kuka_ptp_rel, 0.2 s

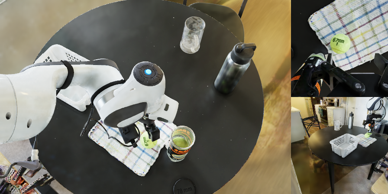R joints -16 16 -2 -118 2 134 5, 554 -184 143, -2 1 -100, 41 91 0, 87. Camera 332 -373 950, 34 29 -89, 64 -76 0

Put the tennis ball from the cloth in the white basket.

PTP_REL {A1 0.02, A2 0.61, A3 -0.73, A4 0.09, A5 0.02, A6 0.58, A7 3.21}
GRIP(87.8)
